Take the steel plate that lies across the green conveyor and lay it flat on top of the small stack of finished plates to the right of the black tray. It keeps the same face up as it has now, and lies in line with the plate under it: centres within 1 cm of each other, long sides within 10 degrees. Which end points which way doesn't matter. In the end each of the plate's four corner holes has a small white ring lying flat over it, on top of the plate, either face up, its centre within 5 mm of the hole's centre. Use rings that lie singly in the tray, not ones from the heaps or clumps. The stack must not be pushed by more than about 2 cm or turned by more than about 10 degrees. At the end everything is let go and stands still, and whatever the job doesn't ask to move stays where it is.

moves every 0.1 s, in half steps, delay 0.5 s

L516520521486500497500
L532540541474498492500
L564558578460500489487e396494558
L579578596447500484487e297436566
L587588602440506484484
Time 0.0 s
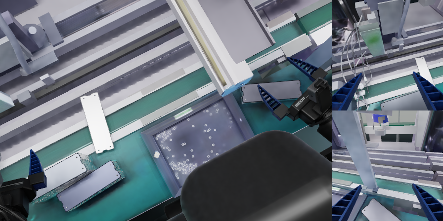C580 R568756320434527570573502568102e611699214 L413730265479559578597502525102e469720172

L581600597432502486490e290348691
L569602593430500490488e379368735
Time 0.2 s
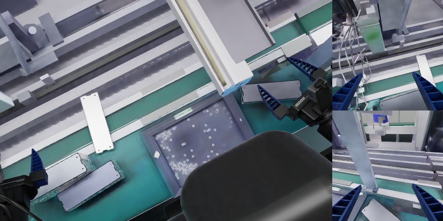C580 R568756320434527570573502568102e611699214 L417736270480570568596500528100e462720177

L560602592432498491492e473404749
L549596588444498493494e542448717
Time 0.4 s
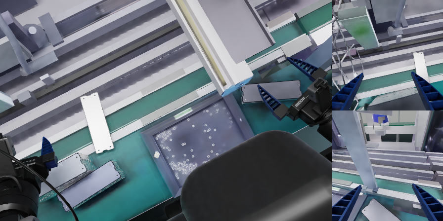C580 R568756320434527570573502568102e611699214 L426743280486582556596497528088e443713185

L550594582456498493500e589476682
L540576555469498494500e588486629
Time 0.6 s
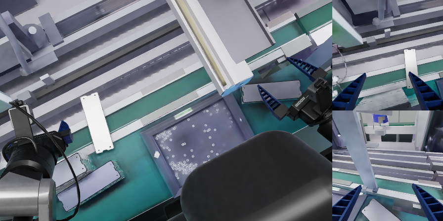C580 R568756320434527570573502568102e611699214 L433750287492590544596495527082e431705197

L529558537480498495500
L512528519491498500500
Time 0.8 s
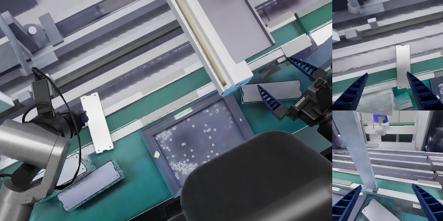C580 R568756320434527570573502568102e611699214 L441763297497598517596498529075e427695223

L504508505
hold
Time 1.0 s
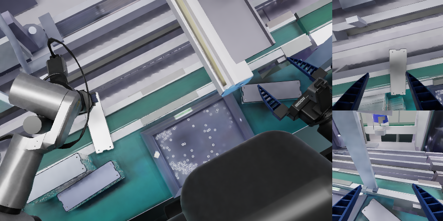C580 R568756320434527570573502568102e611699214 L444771303499600506596499530073e432693235

hold
hold
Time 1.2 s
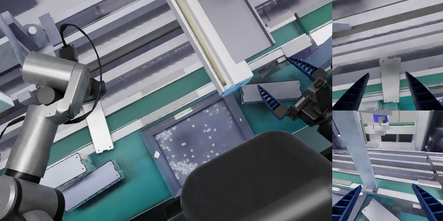C580 R568756320434527570573502568102e611699214 L448777307501600498595499530073e439693245

L497518501
L495536501498502499500
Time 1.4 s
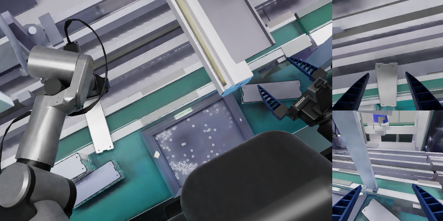C580 R568756320434527570573502568102e611699214 L448778308501600497595500531073e442692248

L498534499
L501524498
L502514501500500500466
L500508500499500502466e499490506
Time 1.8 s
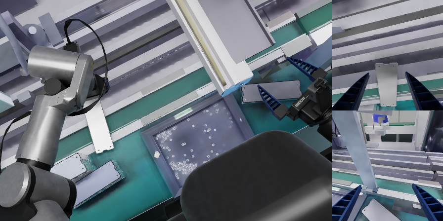C580 R568756320434527570573502568102e611699214 L448779308501600497595500531073e443693248

L500502500499500502479e495488504
L498500499500500500489
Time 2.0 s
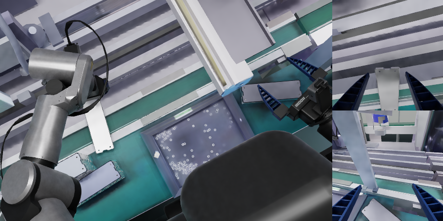C580 R568756320434527570573502568102e611699214 L447783308501600496595500530073e445693249

L498500499500500500489
L500500500500500500489
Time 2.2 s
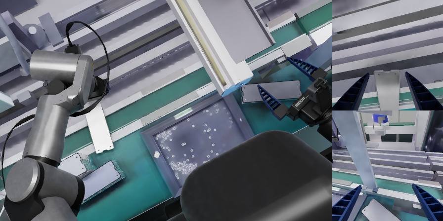C580 R568756320434527570573502568102e611699214 L448785308501600496595500530060e446693250

hold
hold
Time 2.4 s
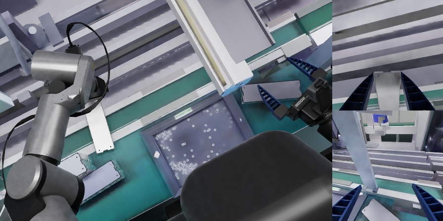C580 R568756320434527570573502568102e611699214 L448785308501600496595500530051e446692250

R490502494493504505500 L504488500500504500490
R480504486484506512500 L506476501
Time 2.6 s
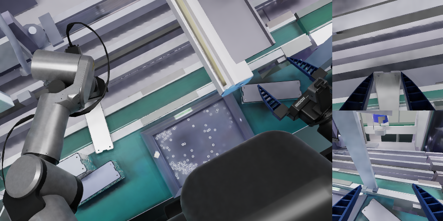C580 R568756320434527570573502568102e611699214 L447785308501600496595500530051e446692250

R461508471473510519492 L544472511500540500490
R450512462464512523492e529464489 L579474520500576500490
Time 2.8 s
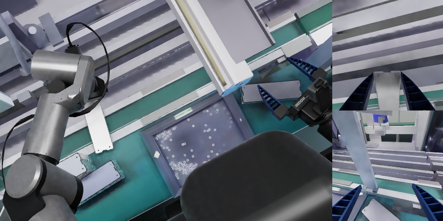C580 R568756320434527570573502568102e611699214 L447785308501600496595500530051e445692250

R443512451459514523490e536458493 L594478517501592498490
R443516447458512522494 L584480506500596500490
R442512444458514525491 L568484490500598500490e499478513
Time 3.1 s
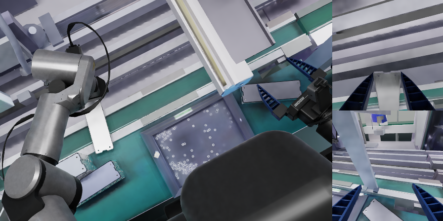C580 R566756319434528570575509566102e611698213 L448783308501600496596500529051e445692250

R444510445458516525494 L560486484500598500490e490474510
R442510444457516524491 L536494472501596503490
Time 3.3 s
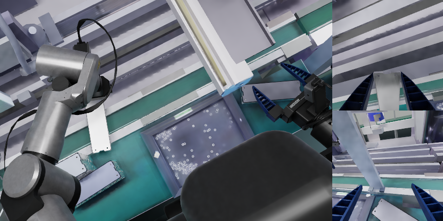C580 R562758316436531570577524559095e614696212 L456780310500600496600500501052e446691252

R440510443455516523493 L534500469502596501490
R437510445453514522492 L526502459500598500490
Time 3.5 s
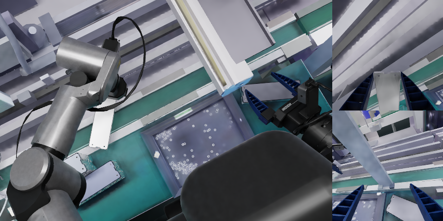C580 R556759311437537569577539550090e617692212 L465778310499600496594500467052e448689254

R435508449451512521495 L521502455500598500490
R436508454449510517500 L516500452500596500490
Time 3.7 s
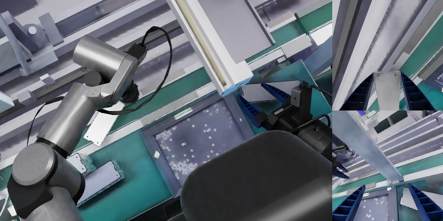C580 R550761305439543566576556534083e621688213 L472777308498600497570499428052e447687254

R437508457446510513500 L515500449500596500490e470472492
R436504463448512510500 L514502448500596500490e473470494
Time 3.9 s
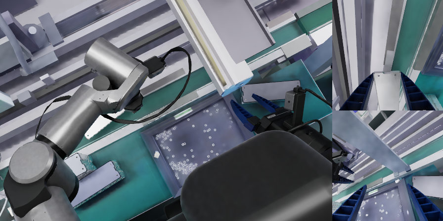C580 R545763300440549563573566518077e627686218 L476777304497600498540500408052e445686254

R436500466448514510500 L511502449499596502490
R439498470448516507500 L513500450500596500490
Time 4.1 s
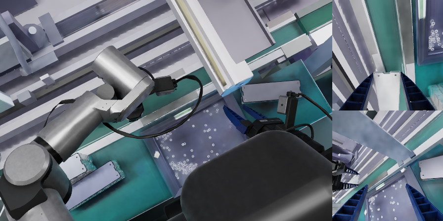C580 R539765295440557556569573500074e632687228 L478777300497600500504500400052e442685252

R443500474449514501500 L515500449500598500490
R445498475454514497500 L515502449500596500490
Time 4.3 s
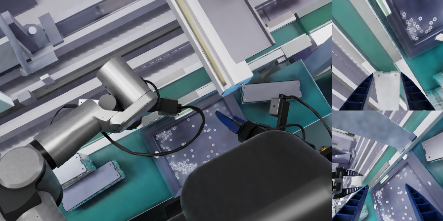C580 R535766291440563549566574486074e634688237 L480777296497600501477500403051e440684251

R450500478457516491500e434568538 L519502451500596500490
R456502480461518484500e416574530 L518504453500596500490
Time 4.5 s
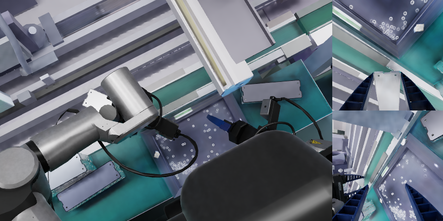C580 R530767287441570540562571467074e633692246 L481777291497600501444499417051e437681251

R462504485465518477500 L521506452500596500490e492500493
R469508485470518471500 L521506452500596500490e495506493
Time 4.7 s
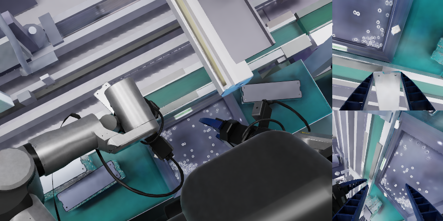C580 R525768283444578528560562449074e630697253 L483777286498600502418500443051e436679250

R474508490475520467500 L524508449498596499490
R480508486480520466500 L522508450500596500490
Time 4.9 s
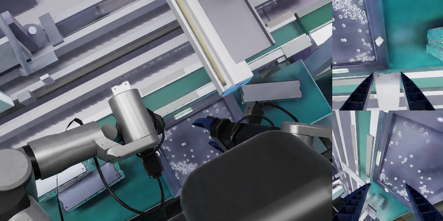C580 R521769280448584517559549436074e624703258 L485777281499600503403500475051e435677250

R485506489486520464500 L519506451500596500490
R489506491491514472500 L514504460500576500490e497512494
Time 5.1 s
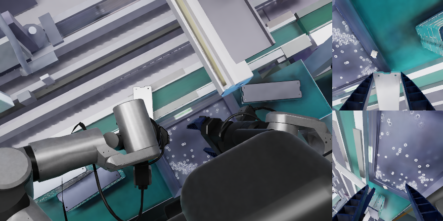C580 R518771277460592506558530424074e611712262 L488778275501600503402500521051e434677249

R491502495494510478500e444494558 L510504471500554500490e493522484
R497502498498504487500e476490553 L507502483499524497490
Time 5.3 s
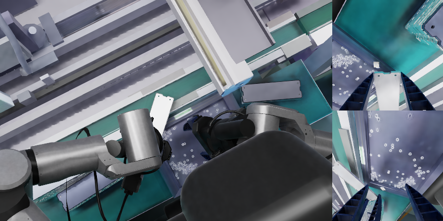C580 R517772276473596501554516418074e600717264 L490778270502600503416500554051e434677250

R499500511 L505498496
L502498501
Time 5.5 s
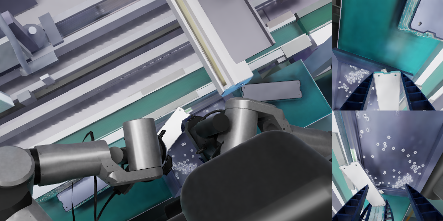C580 R516773274483599498550507414074e592720266 L492779266503600502434500575051e435676250

hold
hold
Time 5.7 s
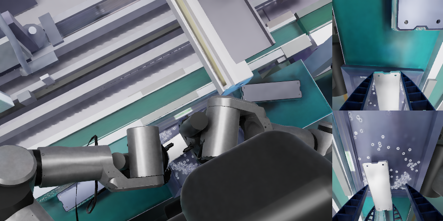C580 R515773273491600495547500411074e584720271 L493780262503600501452500588051e434678250

hold
R500518500499500502500
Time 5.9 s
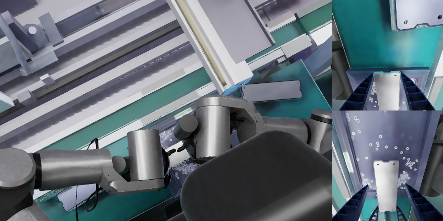C580 R515773274492600496547500412074e584719273 L493780262503600501453500588051e434678249

R499536497
R505536496
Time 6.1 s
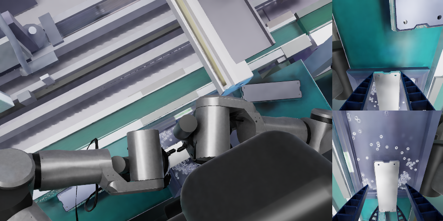C580 R515773274492600496547500412074e584719273 L493779262503600501453500588051e434678249

R503528495e513490526
R501516498498502499466e510486535
R502508504501500498466
R499502502500500500479
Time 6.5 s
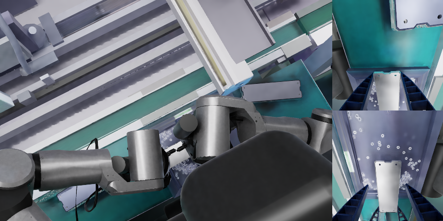C580 R514776274491600496548501412074e585719273 L493779262503600501453500588051e434678249

R500502500500500500489
R500500500500500500489
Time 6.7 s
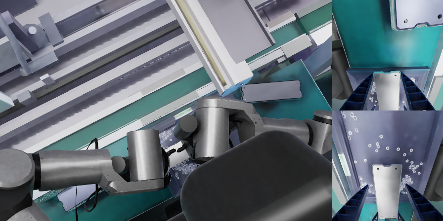C580 R514779273491599495547500412074e586719274 L493779262503600502453500588051e434678249

R500500500500500500489
L498500499499500502518
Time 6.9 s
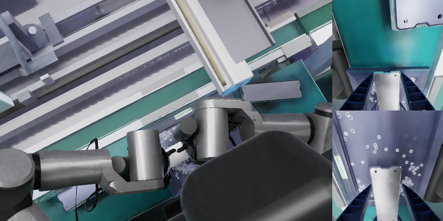C580 R515780274492600495547500412052e586718276 L493779262503600502453500588051e434678249

L497500501499500502518
L494492499500500500513
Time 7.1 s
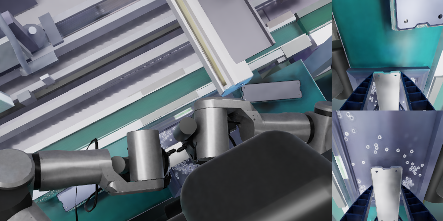C580 R515780274492600495547500412052e586718277 L493779262503600501453500588051e434678249

Re504488525 L492484498e485506482
R527496497500504500490e532482525 L485470494502500497500e469498469
R557494500503506499490 L478462490504500493500
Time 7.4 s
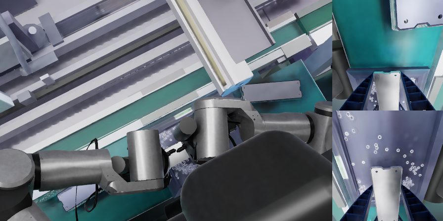C580 R515780274492600495547500412052e586718277 L493779262503600501453500588055e434678249

R598492498500512500490 L463460488508500486500
R624490501498516499490 L456462489510500478500
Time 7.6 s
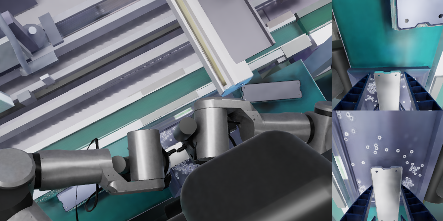C580 R515780274492600495547500412052e586717278 L493779262503600501453500588068e434678249

R637488526498520499490 L458472490507498483500
R634488544498522499490 L468482491506498490500
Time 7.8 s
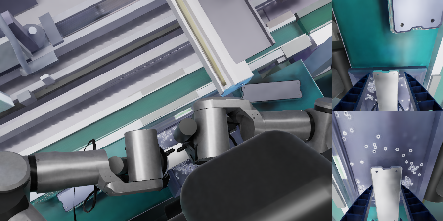C580 R516780274492600496546500411052e589716279 L492776262504600502453500588068e431677246

R627492568499524497490 L486492492503500495500e482498462
R619494575499522497490 L495500493e492508482
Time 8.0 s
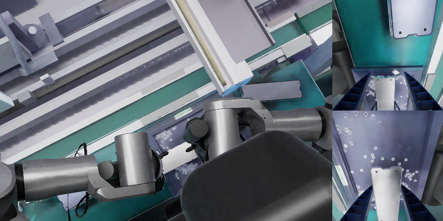C580 R525779274491600497543501410052e598714279 L489772261509599505454500589068e425674240

R606500588501522498490 L502500497
R596504594501522498490
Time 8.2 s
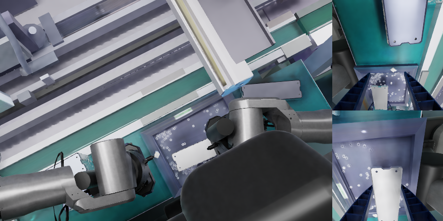C580 R542777278491600497535500406052e615705277 L483768260517598509453500588068e418669231

R588508601501520498490
R581508604501520498490
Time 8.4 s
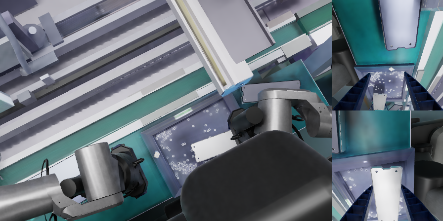C580 R553777285491600497528500404052e625696276 L482767260518598510453500588068e416669228

R564506585501518498490
R547504566501514498490
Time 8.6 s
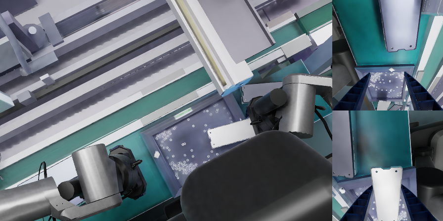C580 R561777291491600497524500403052e630689277 L482767260518598510453500588068e416669228

R523504532498508499490
R505500515
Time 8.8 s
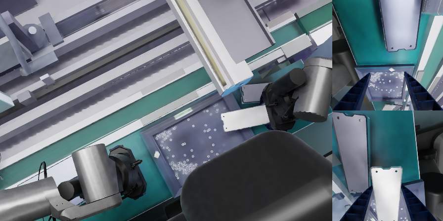C580 R571778303490600498516500401052e634681278 L482767260518598510453500588068e416669228

R496498500
R497498498
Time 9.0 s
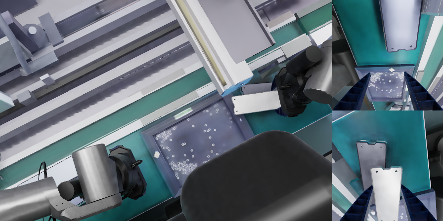C580 R576778310491600499512500401052e635679279 L482767260518598510453500588068e416669228

R497498498
R497498498
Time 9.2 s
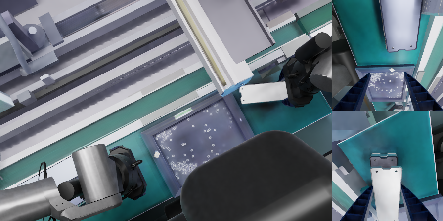C580 R580779314492600499509500400052e635678280 L482767260518598510453500588068e416669228

hold
hold
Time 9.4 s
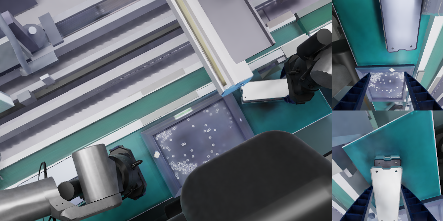C580 R580779315492600499509500400052e635678280 L482767260518598510453500588068e416669228

hold
hold
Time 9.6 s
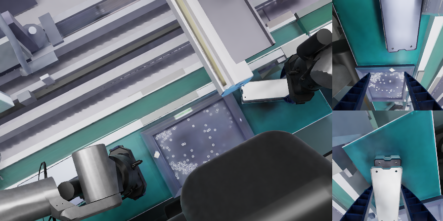C580 R580779314492600499509500400052e635678280 L482767260518598510453500588068e416669228

hold
R505510499
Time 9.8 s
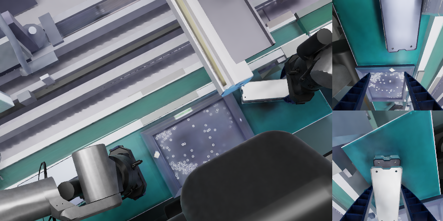C580 R580778314492600499509500400052e635677280 L482767260518598510453500588068e416669228

R511518497500498500490
R514520496
R511516497
R507510500500500500514
R504508500500500500513
